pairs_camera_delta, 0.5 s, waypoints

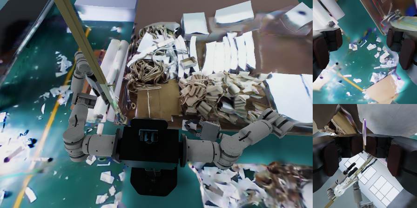R 257 171 1439, -83 -27 50, -18 96 22, 13. L -442 -41 1346, 2 55 84, 71 58 -39, 102. Camera 1393, 0 -47 -88

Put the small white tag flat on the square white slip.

R: position x=+0 y=+0 z=+0 grip=+11 | L: position x=+0 y=+0 z=+0 rotation rx=+0.1 ry=+0.0 rz=+0.0
